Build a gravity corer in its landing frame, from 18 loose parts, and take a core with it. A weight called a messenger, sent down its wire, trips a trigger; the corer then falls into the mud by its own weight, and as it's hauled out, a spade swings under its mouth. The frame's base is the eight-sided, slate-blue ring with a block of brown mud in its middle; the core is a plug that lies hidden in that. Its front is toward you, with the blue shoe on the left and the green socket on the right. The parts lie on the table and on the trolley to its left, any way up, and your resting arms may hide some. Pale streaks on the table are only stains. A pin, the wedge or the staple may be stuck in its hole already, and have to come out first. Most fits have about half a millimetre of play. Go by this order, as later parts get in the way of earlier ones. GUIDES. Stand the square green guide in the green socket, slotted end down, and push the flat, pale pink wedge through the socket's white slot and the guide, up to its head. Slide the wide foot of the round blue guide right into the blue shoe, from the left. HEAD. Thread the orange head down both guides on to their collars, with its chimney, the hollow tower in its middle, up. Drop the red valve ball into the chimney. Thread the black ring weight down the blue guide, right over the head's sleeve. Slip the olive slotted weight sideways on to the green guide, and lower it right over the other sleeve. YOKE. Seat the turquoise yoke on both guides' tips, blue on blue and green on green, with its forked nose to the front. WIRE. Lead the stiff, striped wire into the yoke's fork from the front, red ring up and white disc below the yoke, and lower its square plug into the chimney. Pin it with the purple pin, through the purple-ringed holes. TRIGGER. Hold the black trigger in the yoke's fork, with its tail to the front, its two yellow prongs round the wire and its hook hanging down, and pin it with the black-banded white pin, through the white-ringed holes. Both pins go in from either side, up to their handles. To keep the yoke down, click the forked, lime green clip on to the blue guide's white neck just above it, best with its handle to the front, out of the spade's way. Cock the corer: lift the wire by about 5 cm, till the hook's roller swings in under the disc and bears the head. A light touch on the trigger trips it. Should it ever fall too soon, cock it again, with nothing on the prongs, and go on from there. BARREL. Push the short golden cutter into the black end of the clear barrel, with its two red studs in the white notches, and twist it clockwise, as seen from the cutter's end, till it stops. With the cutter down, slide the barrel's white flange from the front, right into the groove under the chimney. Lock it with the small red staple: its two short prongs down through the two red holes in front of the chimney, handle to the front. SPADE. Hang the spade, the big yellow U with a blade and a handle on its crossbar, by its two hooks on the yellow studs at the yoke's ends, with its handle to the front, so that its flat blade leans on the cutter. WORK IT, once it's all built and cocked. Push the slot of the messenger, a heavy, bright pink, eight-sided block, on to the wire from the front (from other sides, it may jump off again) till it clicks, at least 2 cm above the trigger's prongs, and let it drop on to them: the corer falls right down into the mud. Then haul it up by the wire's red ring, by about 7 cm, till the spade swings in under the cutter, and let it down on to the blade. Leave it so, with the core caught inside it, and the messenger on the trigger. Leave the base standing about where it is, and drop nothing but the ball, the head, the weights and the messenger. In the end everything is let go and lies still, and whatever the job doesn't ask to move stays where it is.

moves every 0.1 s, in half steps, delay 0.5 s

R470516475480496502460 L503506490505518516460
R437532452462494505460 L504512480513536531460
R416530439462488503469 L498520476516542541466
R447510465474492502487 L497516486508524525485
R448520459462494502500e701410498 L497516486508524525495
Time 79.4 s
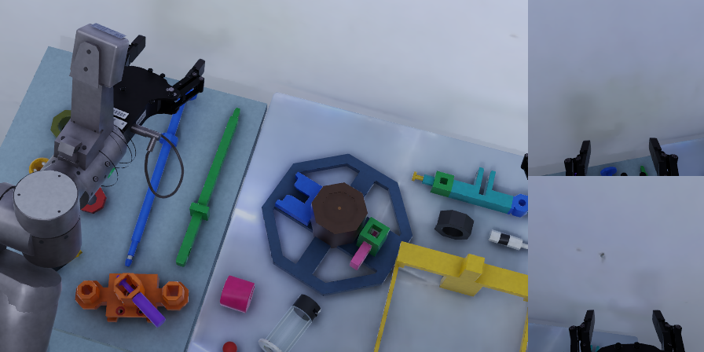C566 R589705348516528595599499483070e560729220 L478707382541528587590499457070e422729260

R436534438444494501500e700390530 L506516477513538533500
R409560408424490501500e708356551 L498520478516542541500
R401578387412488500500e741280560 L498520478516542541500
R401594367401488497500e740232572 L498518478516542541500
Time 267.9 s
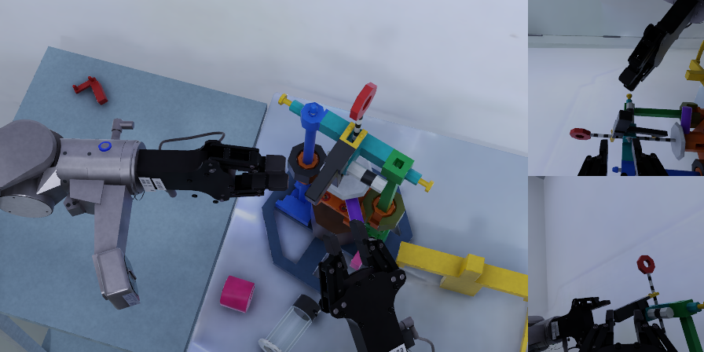C566 R522693319457444570584503554024e594713209 L510691335599490492509599495029e384678292

R505512491519484444500
R505512491519482444500
R505512493521482444500
R503510492521482444500
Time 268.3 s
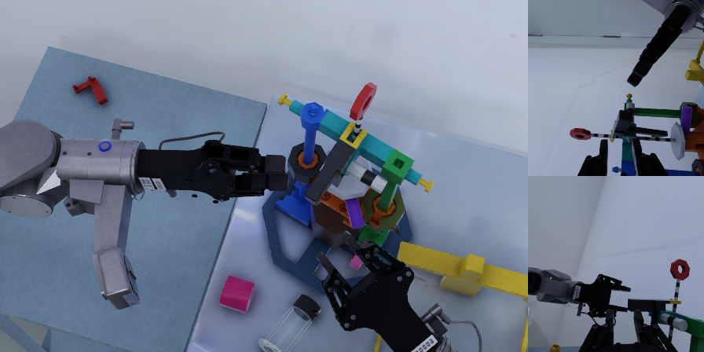C566 R521696317431456558572468561024e601705211 L510691335599490492509599495029e384678292

R501512492519482444500
R499512490519480446500
R495512488521478446500
R489518487519476446500
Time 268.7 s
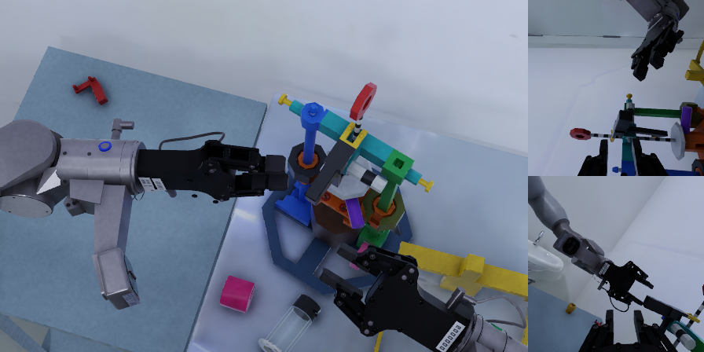C566 R521700314411481543544436563024e607696213 L510691335599490492509599495029e384678292

R484520483519474448500e498492540
R480526482519472448500e492496545
R480526482519470450500
R480530480517468450500
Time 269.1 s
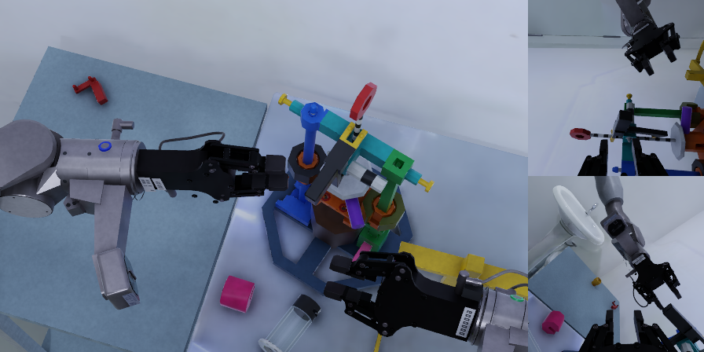C566 R520705311405519527499417555024e610690219 L510691335599490492509599495029e384678292

R482538478517468450500
R484542477516466452500
R488544475516464452500
R492548475516464452500e485462560
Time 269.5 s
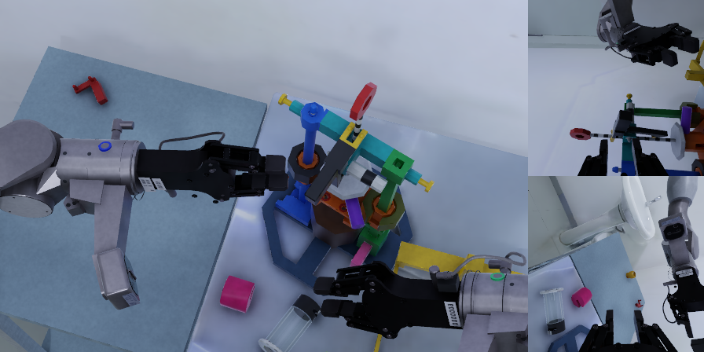C566 R518712307413547514462418543024e609688227 L510691335599490492509599495029e384678292

R495550472514462453500e485454560
R510552475514462451500
R512550477514460453500
R516548476512460453500
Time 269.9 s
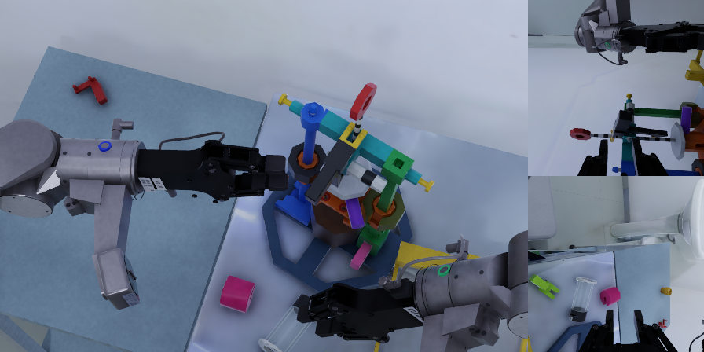C566 R516721303433575503428435522024e606685238 L510691335599490492509599495029e384678292

R520546478510460453500e473426561
R533544485512460451500
R539542488512458451500
R523524492505474471500
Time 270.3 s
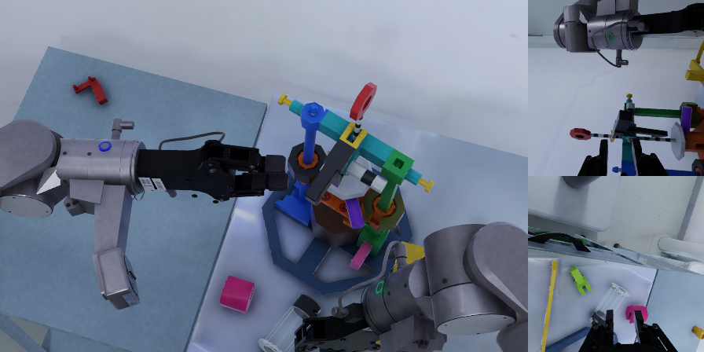C566 R518732298463593497407463494024e602677249 L510691335599490492509599495029e384678292

R508506497501492492500
hold
Re500490502
Re498490502
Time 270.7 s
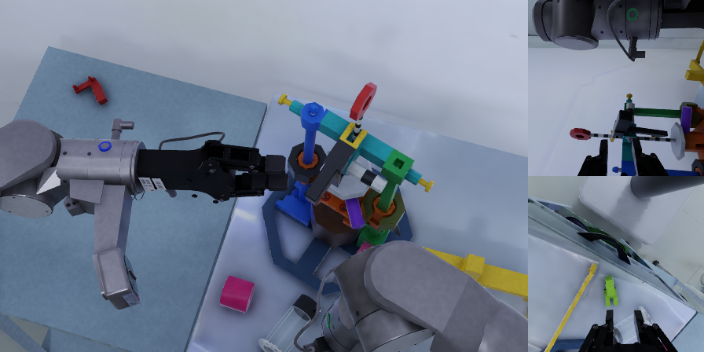C566 R523742294496600498406496466024e597668259 L510691335599490492509599495029e384678292

hold
hold
hold
hold
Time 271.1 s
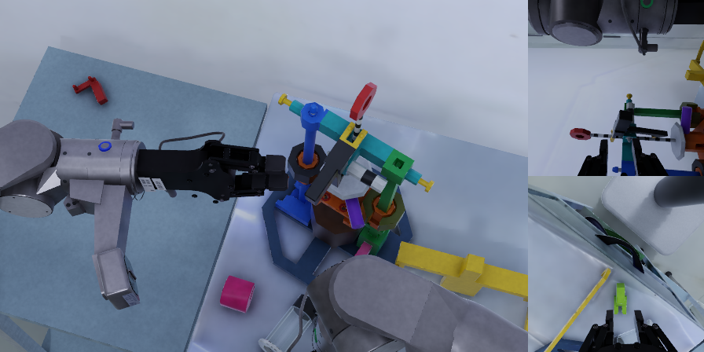C566 R524743294499600499407499463024e595664261 L510691335599490492509599495029e384678292

R498530498
R500562498502498498500
R501564492e491514507
R499548490e491492509
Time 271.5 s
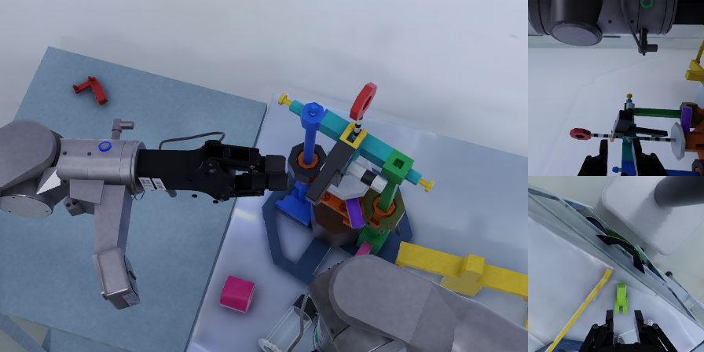C566 R524743294500600499407500463024e595665262 L510691335599490492509599495029e384678292

R504520500
R504506502
hold
hold
hold
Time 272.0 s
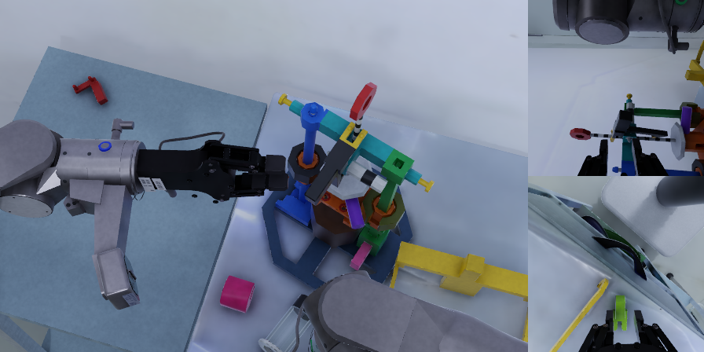C566 R524753293500600500408500462024e594667262 L510691335599490492509599495029e384678292

hold
R500500500500500500476
R500500500500500500476
R500500500500500500486
R500500500500500500490
R500500500500500500490
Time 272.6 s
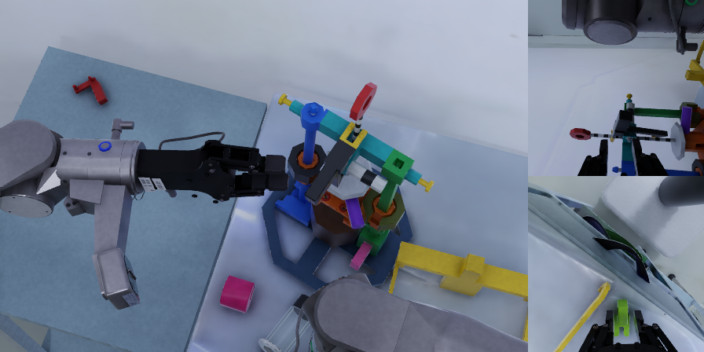C566 R524754294501600500407500462024e593666263 L510691335599490492509599495029e384678292

R500500500500500500490
hold
hold
R500478500 L497514488478496498500
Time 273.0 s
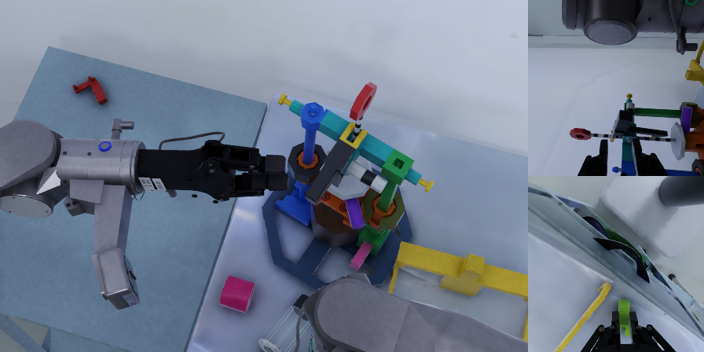C566 R524753293501600499407500462011e593663263 L510691335599489493510599493029e383678291

R500456500 L496530476456492498500
R497444512496520504490e498434502 L497548464446492499500
R494444525491540511490e498428502 L496548460446492499500
R499452536489550511490 L496548460446492499500
R497460536487554511490 L497546462446492499500
R497466534487556513490e499460494 L497544462446492499500
R495466535487556513490e499458492 L496544460446492499500
R501464536487554511490 L496544460446492499500
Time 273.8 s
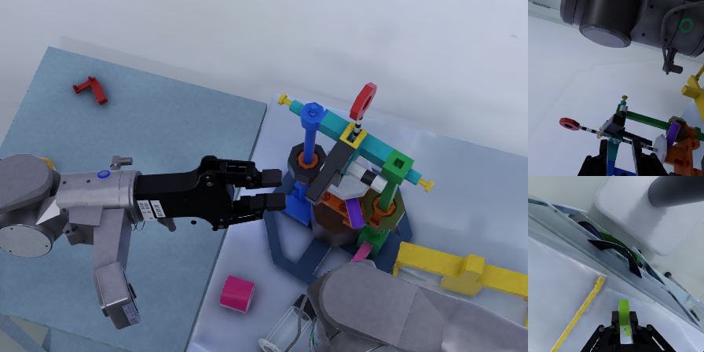C566 R522744295494600493402493480011e593656263 L509698330599486504514590458029e380679287

R497466534487554511490 L496546460446492499500
R497466532485556513490 L496544460448492499500
R495464533485554515490e509480487 L496544460445492497500
R495464533487554513490e509478485 L496544460445492497500
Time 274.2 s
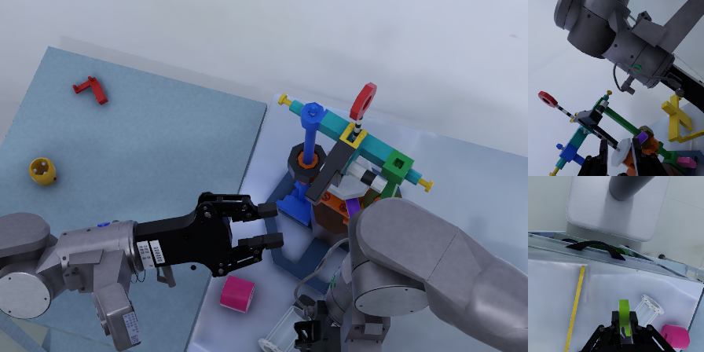C566 R521737300482598488403484516011e594650262 L508704324598488515519570431029e378679284

R499466534487556511490 L496544460446494499500e490510479
R495466531485554513490 L498526474468498499500e493508485
R495464533485554515490 L499508490492500499500
R493464531487554515490
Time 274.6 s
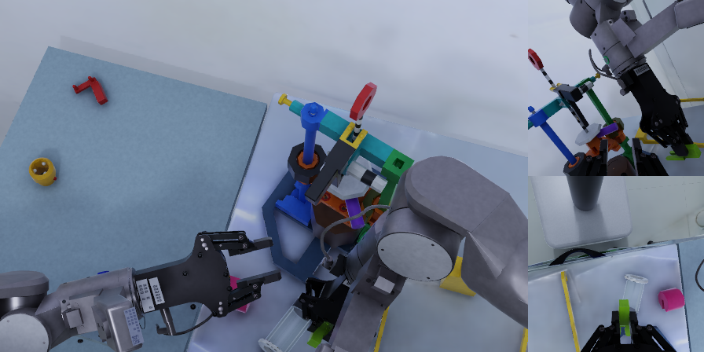C566 R519730307466593487421479558011e596646259 L507713317596494526527534410029e375679280

R495464531487554515490
R495478514491530509490
R498492504498508502490
hold
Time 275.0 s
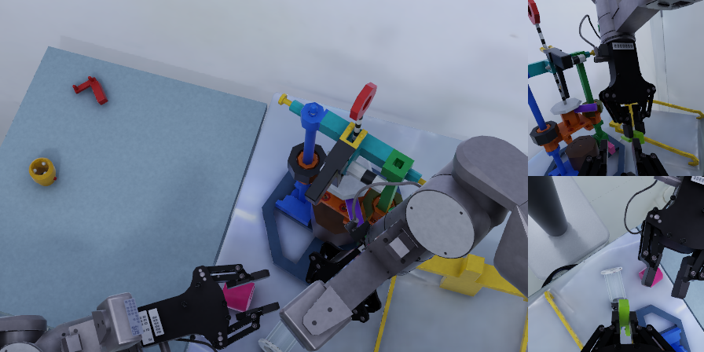C566 R518723313453588494453481586011e598645256 L507718313596499528528517406029e374680278

hold
hold
hold
L525500508
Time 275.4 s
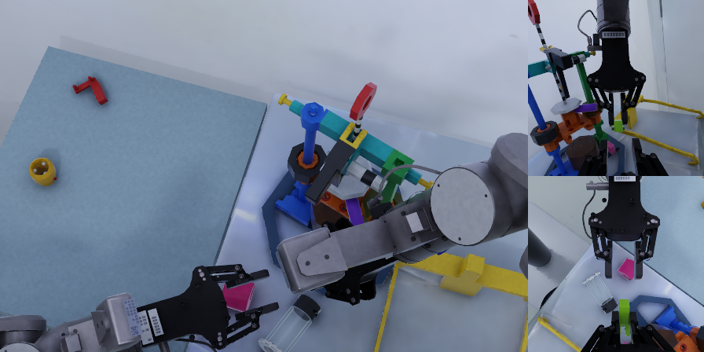C566 R517720316448585499471483594011e600645254 L507718313596499528528517406029e375681278

L552500515
L552494515
L537494513
L517498508
L506498503
hold
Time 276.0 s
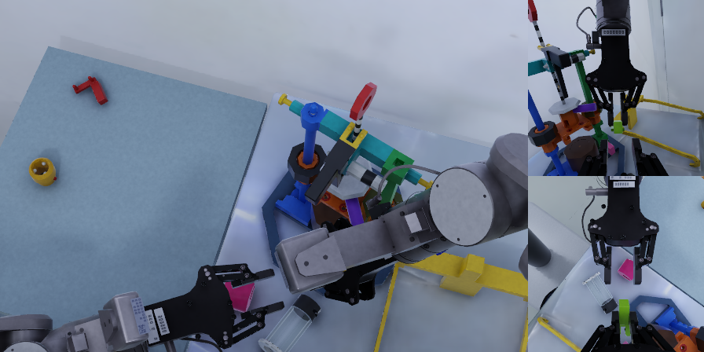C566 R517719316448585499470483594011e600645254 L513718314596499528528517405029e377683280

hold
hold
L500498502500498500471
L500498500500498500471
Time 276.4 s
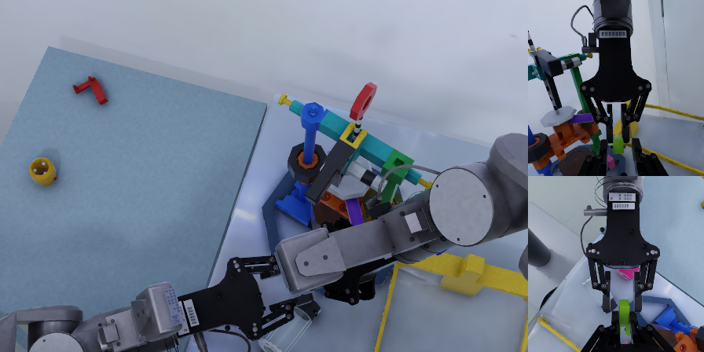C566 R517719316448585499471483594011e600645254 L516718315596499528528517406029e380686283

L502500498500500500482
L500500498500500500489
L500500498500500500489
L500500498500500500489
hold
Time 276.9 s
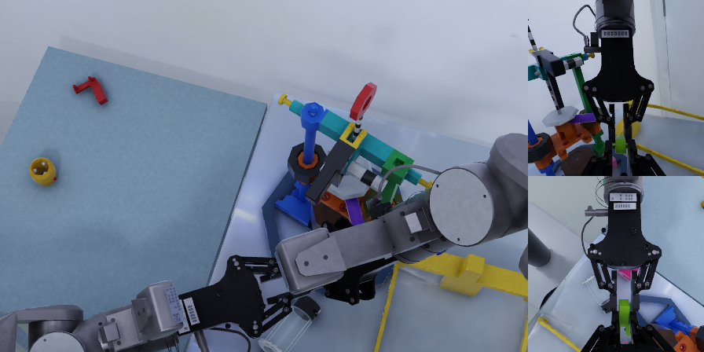C566 R517719316448585499471483594011e600645254 L516718316596499529529517406011e380686283

hold
hold
hold
R500500500500500500514
R500500500500500500512
R500500500500500500510
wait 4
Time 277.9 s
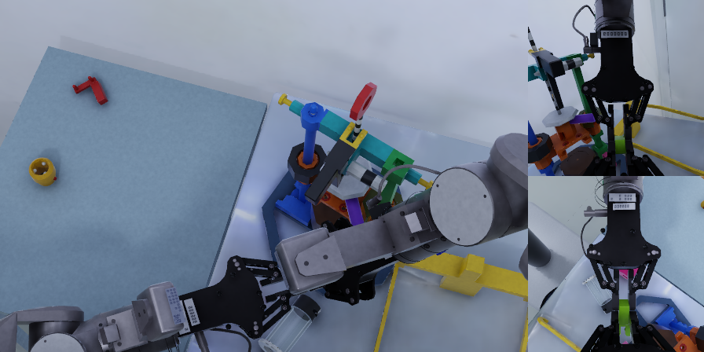C566 R517719316448585499471483594021e600645254 L516718316596499529529517406011e380686283

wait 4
R514480501
R526458500
R529480489509486493500 L482472522505486487490
R528516477519472488500 L462444544510472475490
R518556458520462482500 L453430553509462469490
R512576455520460480500 L453426555509460467490
